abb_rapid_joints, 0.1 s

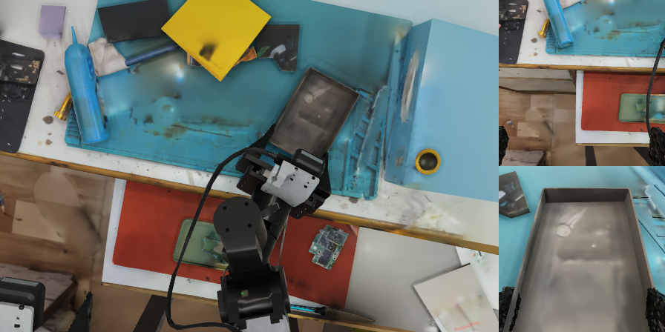R joints 23 109 55 14 32 25, 463 -46 65, 81 -23 -54, -29 -96 -2, 84. L joints 13 77 99 -83 5 10, 276 202 307, 48 2 -87, 3 -100 -1, 94. Camera 537 23 852, -15 -1 -99, 20 -98 -2
T_ROB_R: MoveAbsJ [23.5,109.4,55.4,14.3,31.8,25.4], vmax, fine, tool0;
T_ROB_R: g_MoveTo 83.6;
T_ROB_L: MoveAbsJ [13.4,76.7,99.0,-83.4,5.4,10.5], vmax, fine, tool0;
T_ROB_L: g_MoveTo 94.0;

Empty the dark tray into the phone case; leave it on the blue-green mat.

T_ROB_R: MoveAbsJ [23.5,109.5,54.8,14.6,34.6,25.9], vmax, fine, tool0;
T_ROB_R: g_MoveTo 70.5;
